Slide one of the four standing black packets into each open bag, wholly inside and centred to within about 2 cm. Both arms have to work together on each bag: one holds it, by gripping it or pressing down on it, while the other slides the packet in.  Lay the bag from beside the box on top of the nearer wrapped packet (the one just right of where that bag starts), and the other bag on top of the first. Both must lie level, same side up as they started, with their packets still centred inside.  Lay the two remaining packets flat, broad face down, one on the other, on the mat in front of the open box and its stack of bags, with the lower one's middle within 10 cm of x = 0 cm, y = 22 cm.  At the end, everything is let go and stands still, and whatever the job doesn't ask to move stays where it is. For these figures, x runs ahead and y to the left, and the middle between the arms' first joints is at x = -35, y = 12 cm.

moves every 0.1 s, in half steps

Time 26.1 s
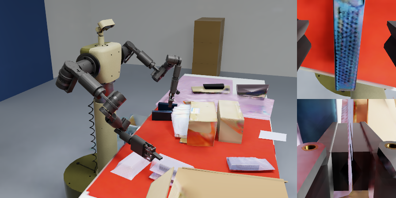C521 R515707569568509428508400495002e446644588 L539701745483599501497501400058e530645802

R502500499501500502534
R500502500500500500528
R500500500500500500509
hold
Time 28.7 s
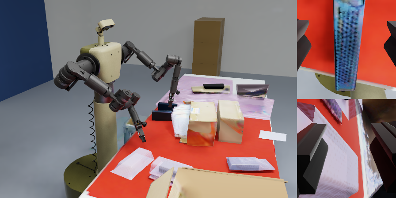C521 R492705623527525407483406469035e452658640 L539701745483599501496501400058e530645802

R490544531504512494500
R495550504
R500536494
R500522494
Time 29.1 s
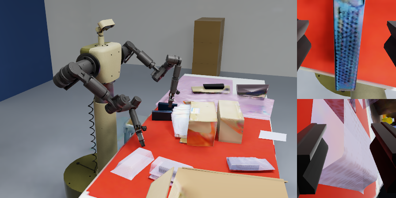C521 R491714626523527406479407469035e444665648 L539701745483599501496501400058e530645802

R501512497e487512505
Re489508506
hold
hold
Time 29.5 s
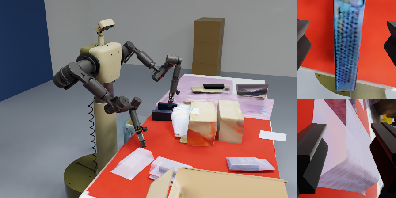C521 R492715626523526406479407469035e443666649 L539701745483599501496501400058e530645802

hold
R499510485493500505488
R498518471488500507488
R501516457488500507491
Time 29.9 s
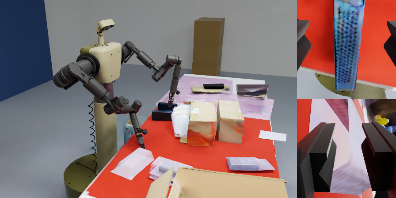C521 R491717622522522405482405474021e442667649 L539701745483599501496501400058e530645802

R508514446488500507500
R510510441491500505500
R512504440493500505500e494516460
R509500450493500505500e492514471
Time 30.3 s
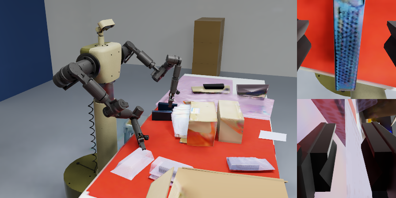C521 R494718611521516404485403480020e441669644 L539701745483599501496501400058e530645802

R508498463493500505500
R504488482490500508500
R501478496486500509500
R499478498488500507500
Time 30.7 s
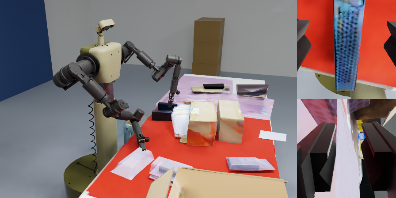C521 R494717606520511403491401487020e441669643 L539701745483599501496501400058e530645802

R500482500491500505500
R501490502
Re492506503
Re492506503
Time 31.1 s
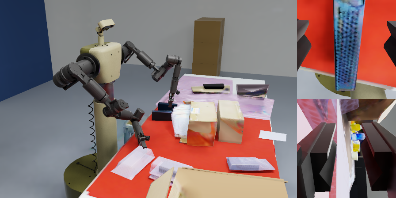C521 R495714606520507402493401492020e441669644 L539701745483599501496501400058e530645802

hold
hold
hold
hold
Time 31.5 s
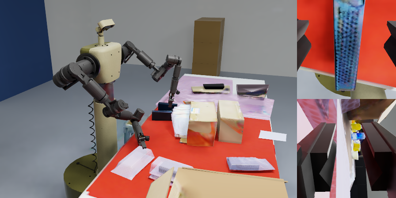C521 R494714606520507402493401491020e441669644 L539701745483599501496501400058e530645802

hold
R500500500500500500479
R500500500500500500479
R500500500500500500489
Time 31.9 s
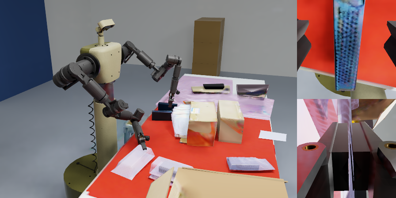C521 R494714606520507402494401492002e441669644 L539701745483599501496501400058e530645802

hold
hold
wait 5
R500484500495498504498
R502466499489498506498
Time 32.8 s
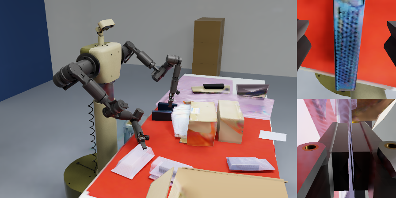C521 R494712606521505402495400494002e441669642 L539701745483599501496501400058e530645802

R510444509489486506498
R518428521489472506498
R524434532491458503498
R532444546494448502498
